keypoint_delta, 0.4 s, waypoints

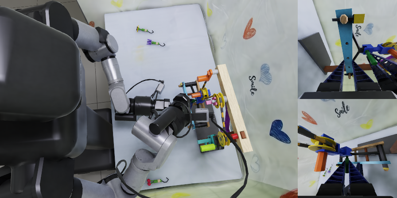R 169 728 195, 59 60 53, 15 57 -81, 12. L 163 799 183, 100 -2 -1, -2 -100 -3, 26. Camera 970, 0 96 27, 100 0 0

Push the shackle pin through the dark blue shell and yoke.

R506500501501508491498494511 L500500500501514501500485500
